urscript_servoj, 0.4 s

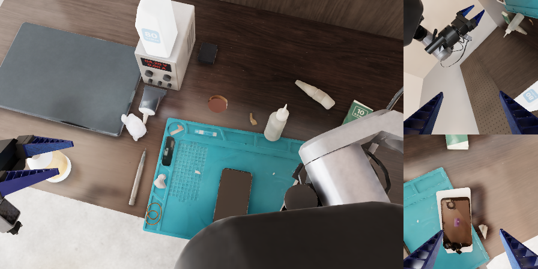R joints -94 -66 86 -146 -80 93 55, 223 -224 112, 16 -34 -93, -66 -74 15, 80. L joints -10 66 -8 -79 159 93 -33, 302 230 244, 0 -100 1, 72 -1 -70, 82. Camera 131 32 777, 33 -4 -94, -11 -99 0
servoj([-1.6413, -1.1474, 1.4983, -2.5534, -1.3992, 1.6270, 0.9593]) # right
rq_move(58) # right
servoj([-0.1831, 1.1464, -0.1353, -1.3716, 2.7723, 1.6211, -0.5682]) # left
rq_move(53) # left

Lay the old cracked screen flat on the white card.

servoj([-1.7030, -1.2352, 1.5064, -2.5654, -1.4449, 1.5943, 0.8913]) # right
rq_move(57) # right
rq_move(52) # left
